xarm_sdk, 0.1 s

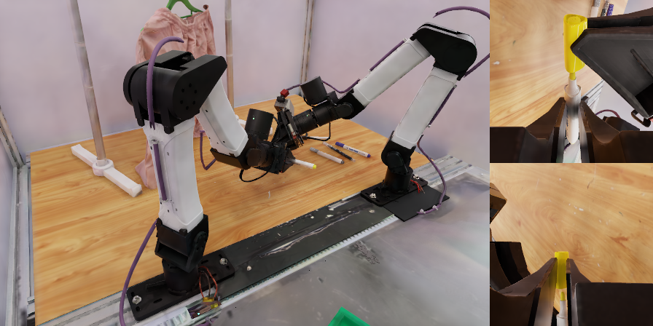R 233 -54 88, 43 78 -45, 30 -59 -75, 11. L 172 -69 80, 45 -75 -49, 24 -42 87, 12. Camera -422 409 532, 74 -43 -52, -50 -86 0
right.set_servo_cartesian([233.0, -54.4, 87.6, -120.8, -29.1, -12.7])
right.set_gripper_position(105)
left.set_servo_cartesian([172.2, -68.6, 80.0, 119.1, -0.6, 31.0])
left.set_gripper_position(115)

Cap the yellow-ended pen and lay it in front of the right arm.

right.set_servo_cartesian([227.9, -55.9, 84.8, -121.3, -28.5, -12.0])
right.set_gripper_position(0)
left.set_servo_cartesian([185.1, -62.0, 80.0, 119.0, -1.2, 32.1])
left.set_gripper_position(0)
